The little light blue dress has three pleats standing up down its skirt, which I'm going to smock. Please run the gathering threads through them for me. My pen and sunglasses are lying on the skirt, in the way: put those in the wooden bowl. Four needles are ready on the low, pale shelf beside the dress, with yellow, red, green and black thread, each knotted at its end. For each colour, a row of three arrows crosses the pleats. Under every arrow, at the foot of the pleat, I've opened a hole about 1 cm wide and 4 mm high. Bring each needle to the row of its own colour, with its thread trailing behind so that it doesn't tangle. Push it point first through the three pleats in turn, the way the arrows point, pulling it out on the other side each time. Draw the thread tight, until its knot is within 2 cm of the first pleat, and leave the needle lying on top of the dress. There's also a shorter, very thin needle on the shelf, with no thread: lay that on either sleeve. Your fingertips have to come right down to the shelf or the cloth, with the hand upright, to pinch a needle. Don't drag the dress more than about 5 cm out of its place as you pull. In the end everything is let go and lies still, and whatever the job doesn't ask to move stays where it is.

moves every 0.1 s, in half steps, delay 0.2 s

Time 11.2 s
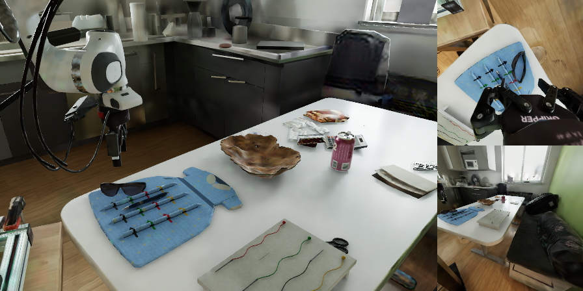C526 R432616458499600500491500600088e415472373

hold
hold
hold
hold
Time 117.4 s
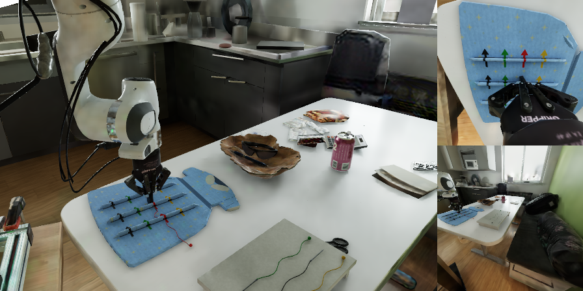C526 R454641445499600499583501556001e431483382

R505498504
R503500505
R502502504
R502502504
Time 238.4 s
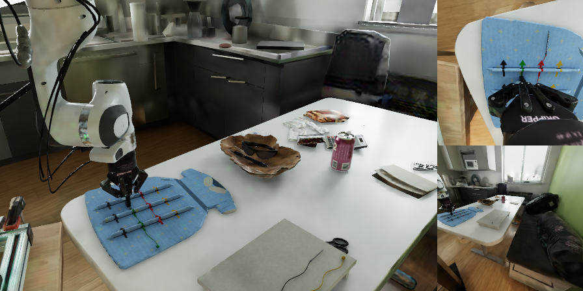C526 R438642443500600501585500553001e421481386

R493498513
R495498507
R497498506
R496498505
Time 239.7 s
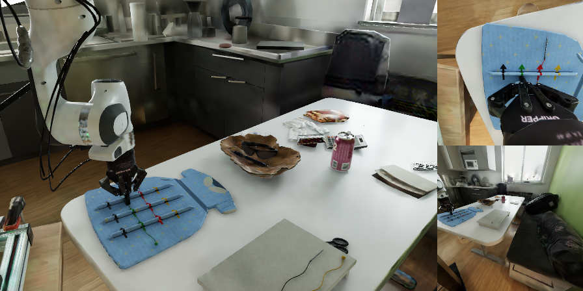C526 R437642445500600501585499553008e421481387

R502468487496500502505
R507454487498502501511
R502442492498500501508
R498432496
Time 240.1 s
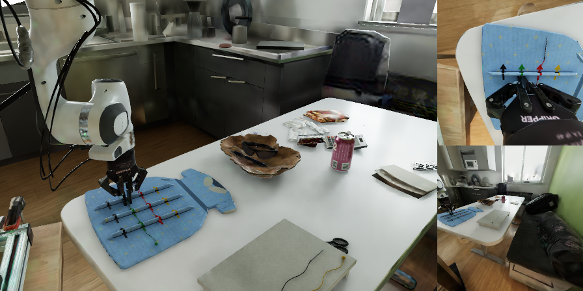C526 R437642445500600501585500553016e421481386

R481438519
R470450532
R465462540
R468474538
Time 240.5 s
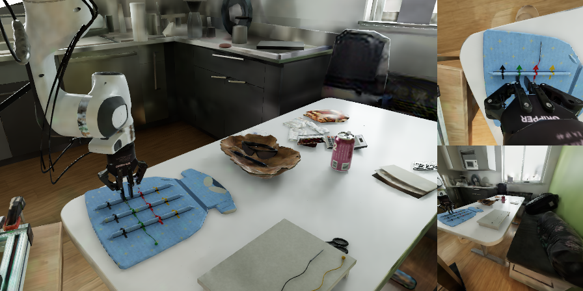C526 R437637447500600501585500553020e420479384

R473484535
R483498523
R491508512
R497508504
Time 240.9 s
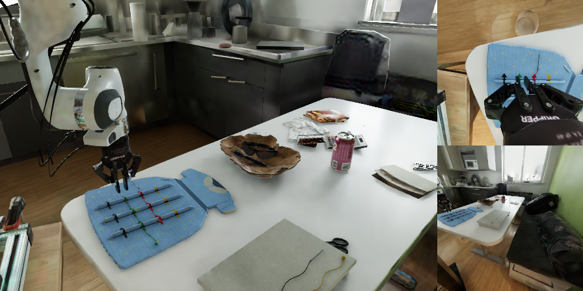C526 R432636453500600501584499554020e417479386

R504508500
R507506501
R508504502
R508504502
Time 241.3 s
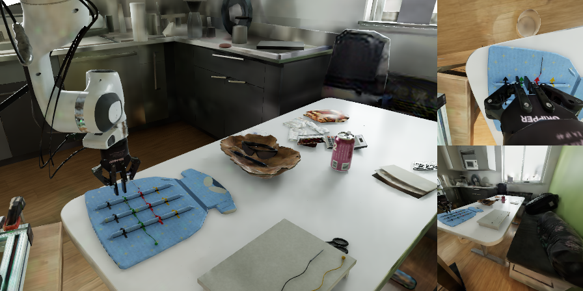C526 R431639453499600500584501553020e418481388

R509504500
R508498502
R506494503
R506488506
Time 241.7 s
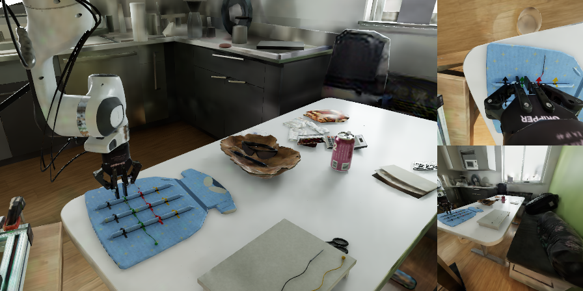C526 R432641452499600499585501553020e419482389

R504486507
R504486507
R504486507
R505486504
R504488503
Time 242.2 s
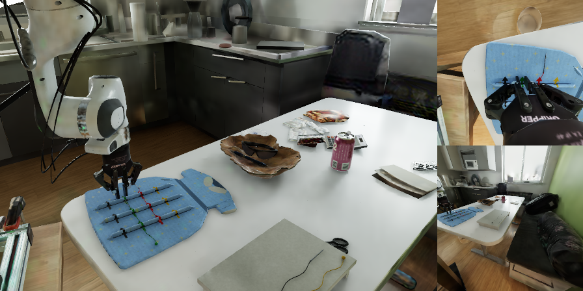C526 R432642452499600499585501553020e419482390

R503488501
R502490499
R501492497
R500494496
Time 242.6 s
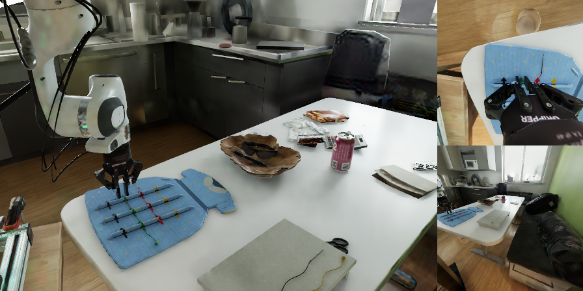C526 R432641453499600500585500553020e419482390

R498496492
R498498492
R498500492
R499500494
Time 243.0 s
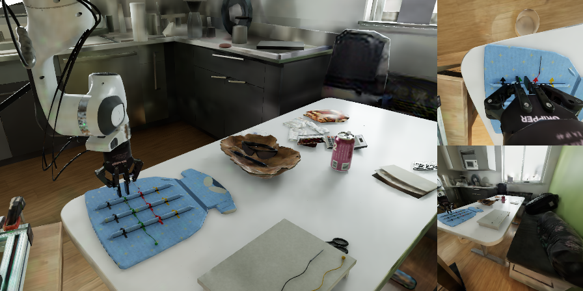C526 R433640454500600501585500553020e419482389

R500500496
hold
hold
hold
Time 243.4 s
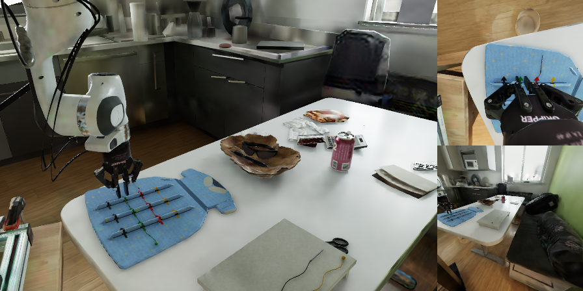C526 R432640453500600500585500553020e419482389

R501506497
R501512497
R502512499
R498510501
R497510504
R497510504
R497510504
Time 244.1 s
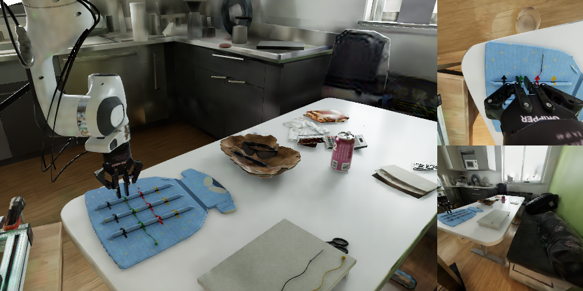C526 R433640452500600500585500553020e418482389

R500510504
R500510504
R500510504
R498508505
R499506507
R501504506
R502502508
R504502507
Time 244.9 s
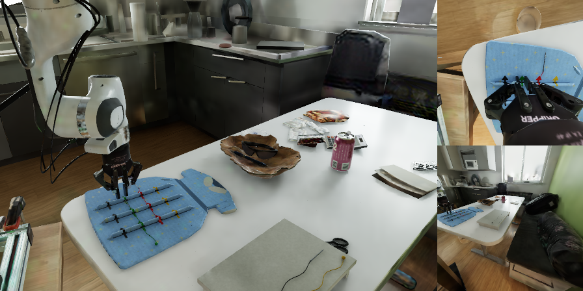C526 R432641452500600499585501553020e419482389

R503500505
hold
hold
hold
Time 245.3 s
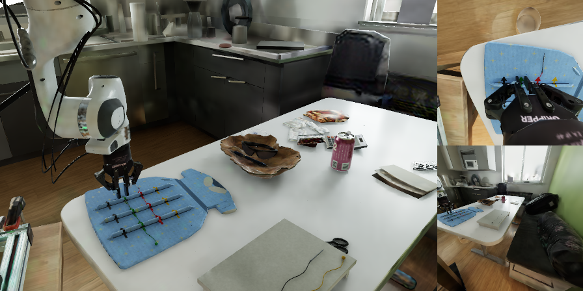C526 R433642453500600500585500553020e419482390

R499502498
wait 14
R500500500500502500493
R500500500500502500493
R500502500500502500495
hold
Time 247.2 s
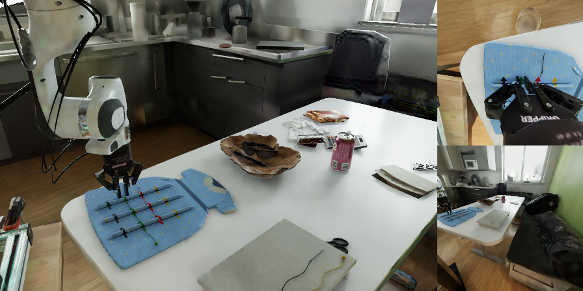C526 R433642453500600500585500553016e419483390

hold
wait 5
R499502498498500501494
R499502498498500501494
R499502498498500501495
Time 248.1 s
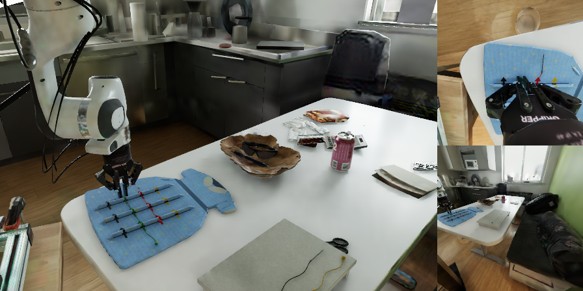C526 R433642453500600500585500552013e419483390

hold
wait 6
R501500497498500501493
R501500497498500501493
R502500499500500500494
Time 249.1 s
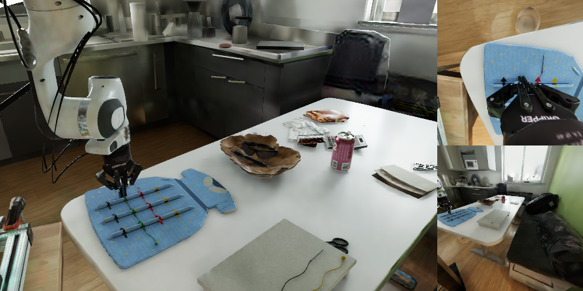C526 R432642453500600500585500552007e419483390

R502500499
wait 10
R497500504
R493498508
R489498517
R483498527
R477498537
R473498542
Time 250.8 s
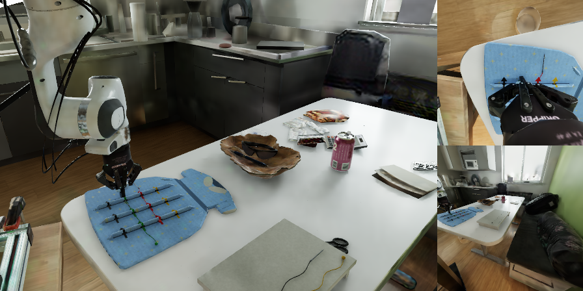C526 R432642453500600500585500553001e419483390

R469498544
R468500545
R468500545
R465498544
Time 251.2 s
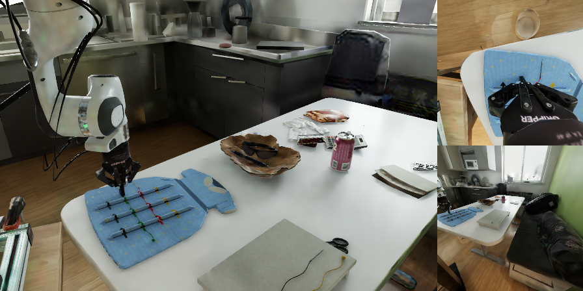C526 R431642457500600500585500553001e418484392

R467500543
R469500540
R472500536
R476500527
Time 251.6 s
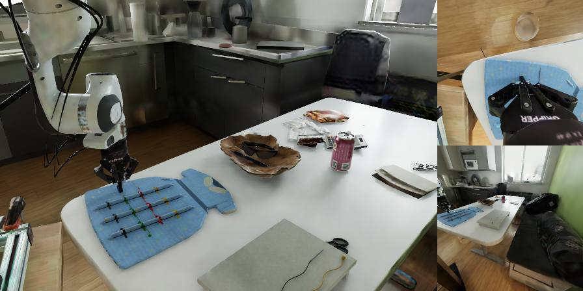C526 R428642461500600500585500553001e417485394

R475498525e481504515
R473498526e478504514
R472498529
R474498528
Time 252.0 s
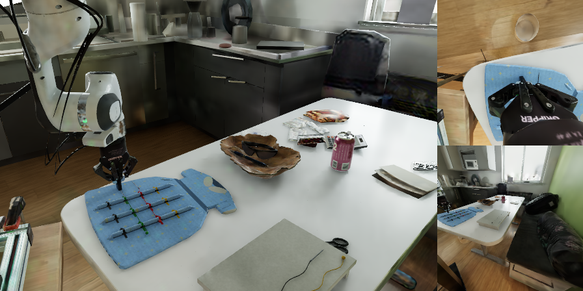C526 R427642464500600500585500552001e416485395

R479498520
R485498515
R488498511
R490498510
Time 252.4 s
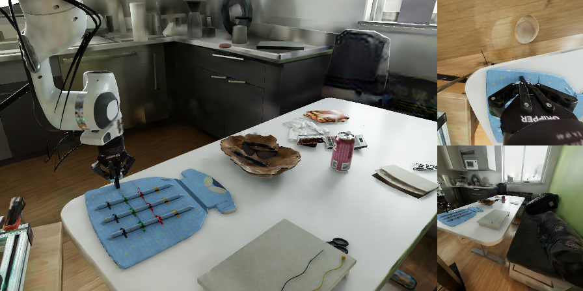C526 R425642466500600500586500552001e414486396

R490498510
R490498510
R490498507
R492498507
R495498503
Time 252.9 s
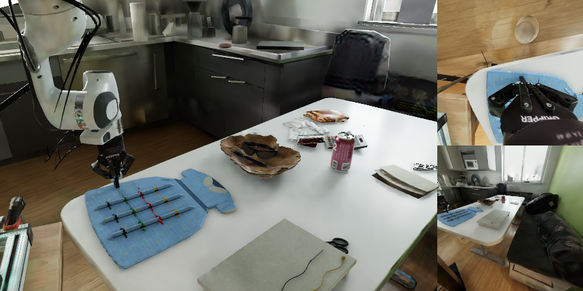C526 R424642467500600500586500552001e414486397

hold
hold
hold
hold
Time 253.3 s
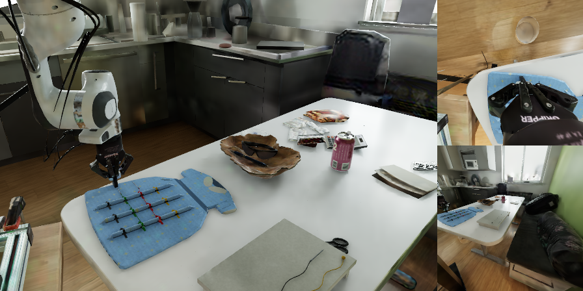C526 R423642468500600500585500552001e413486397

R504498498500500500514
R504496498
R504494498500500500506
R501492497
R499480498
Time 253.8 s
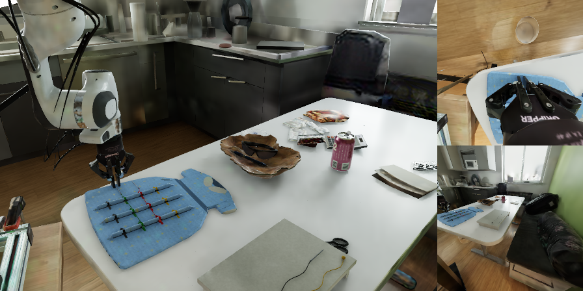C526 R423642468500600500585500552014e413486397

R499468498500500500505
R499452498500500500511
R499436498500500500510
R516400487500512500505
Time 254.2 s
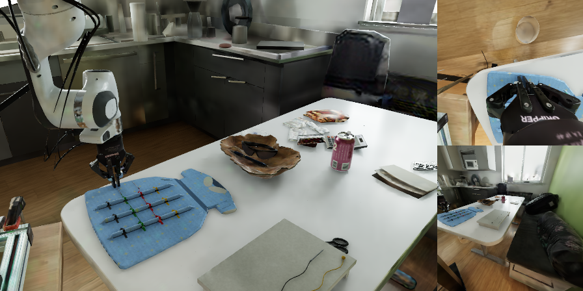C526 R423641468500600499585501552013e413486396

R535370472500522500500
R561356449502530499500
R577356428502534499500
R580388418501532497500
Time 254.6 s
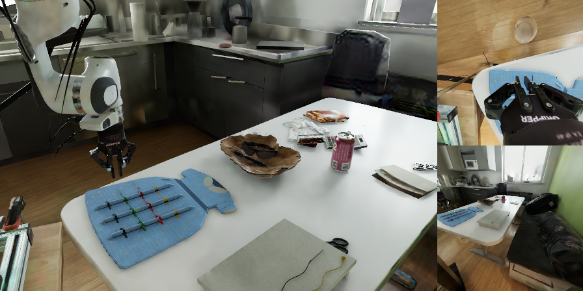C526 R426631468499600499589502547020e412481391

R577422415501528497500
R571450418501526497500
R549472435501518497500
R552482437502518499500
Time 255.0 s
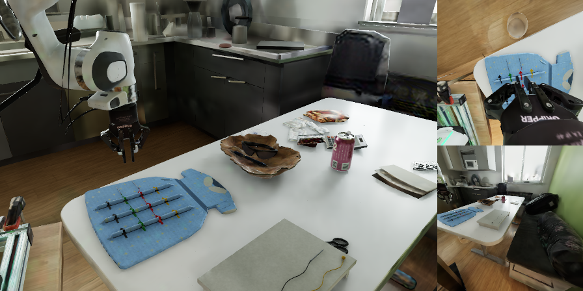C526 R439616460499600499595501532020e409472378

R557488437502520499500
R571488434502522499500
R559488445501518497500
R559486445503518496500
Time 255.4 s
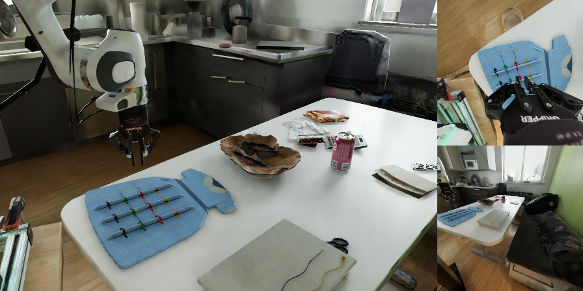C526 R448615452498600499598502522020e410471375

R561486444503520496500
R569486438503522496500
R556486449503518496500
R558486448504518498500
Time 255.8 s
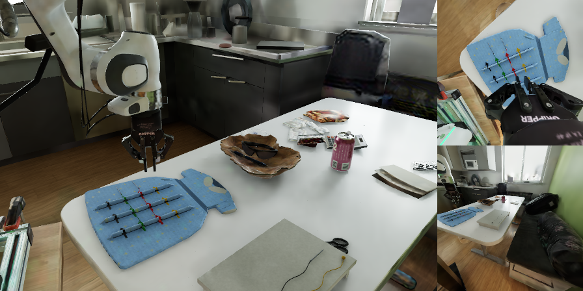C526 R457615445498600498599502512020e412470373

R562488446504520498500
R569488439504522498500
R557488451503518496500
R559490450503518496500
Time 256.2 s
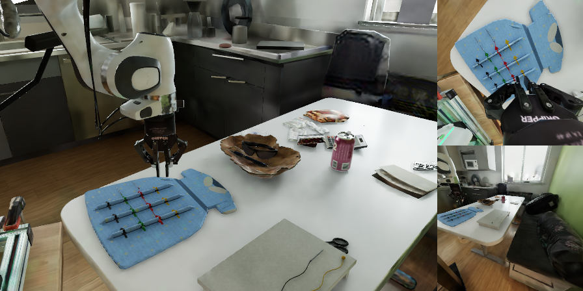C526 R467615438498600498600502502020e414470371

R562490450503520496500
R573492446503524496500
R561492458503518496500
R566494457504520498500
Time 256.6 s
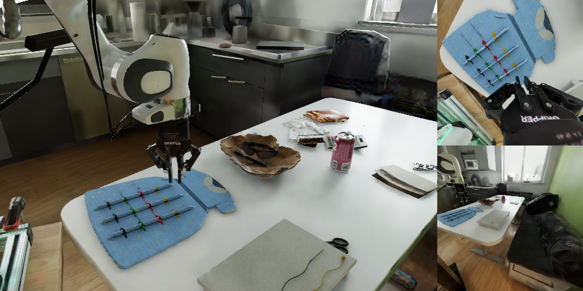C526 R476615431498600498600501493020e416470370

R568496458504520498500
R579500453502522499500
R565500460502518499500
R568502458502518499500
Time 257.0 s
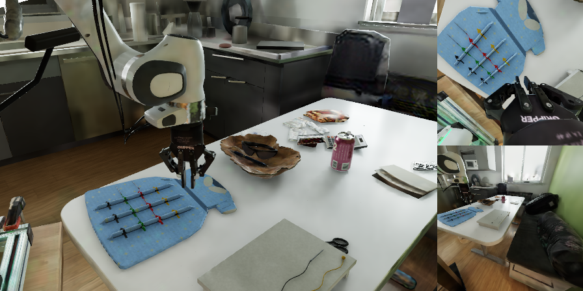C526 R485614424499600499598501483020e418471368

R570502457500520500500
R578502451500522500500
R565502460500518500500
R566502457500520500500
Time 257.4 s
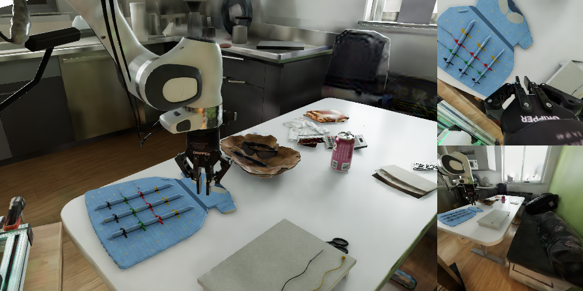C526 R495615417500600500596500473020e421472368

R569502456500520500500
R580502450500524500500
R565500460500518500500
R567502456500520500500
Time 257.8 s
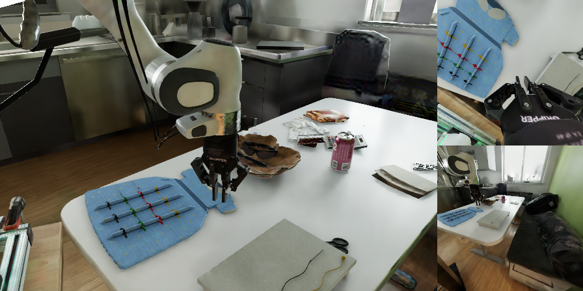C526 R505615410500600500593500464020e425473368

R569502456500522500500
R580502450500524500500
R566502457498520501500
R569502456499520503500
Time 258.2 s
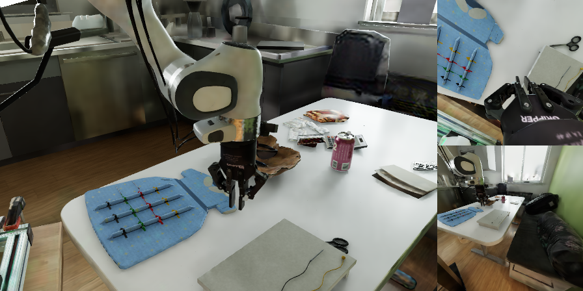C526 R514615404500600500589500455020e429475367

R572504456501522502500
R582504451500526500500
R568504458500522500500
R569504456500522500500
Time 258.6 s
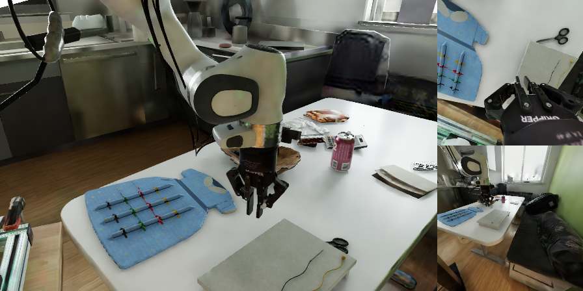C526 R524615397500600500585500447020e434478367

R574504455500524500500
R578502451500526500500e541534505
R568502458498524501500e535530506
R561502462498522501500
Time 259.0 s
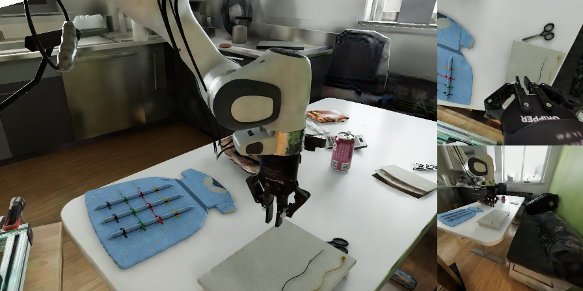C526 R533616390500600500580500440020e439481367

R554504470498520501500
R549502473500518500500
R545502473500518500500
R540500474500516500500
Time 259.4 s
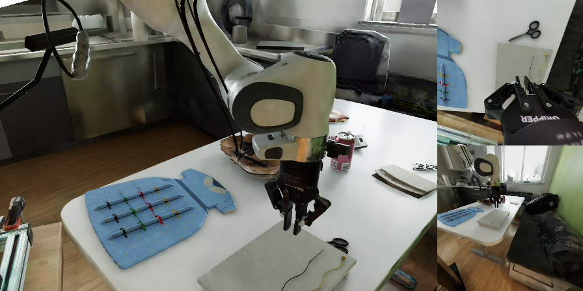C526 R541616385500600500575500434020e443485368

R535500476500514500500
R530500479500514500500
R526500481500514500500
R526500481500514500500
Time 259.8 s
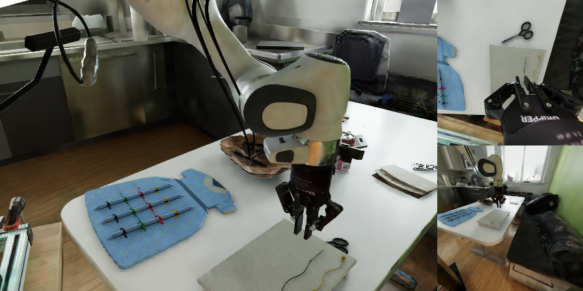C526 R546616382500600500572500431020e446487368

R525500479500514500500
R522498481498512501500
R516498484499510503500
R514498488500508500500
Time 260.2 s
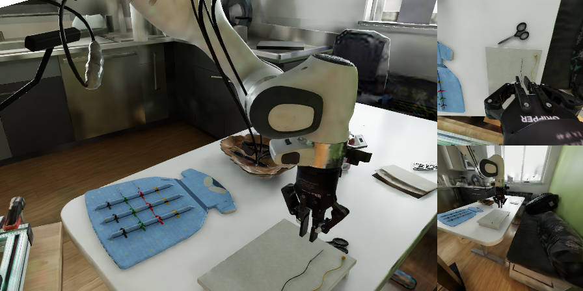C526 R548617381500600500570500429020e447488368

R510498490500508500500
R510498490500508500500
R509498491500508500500
R509498491500508500500
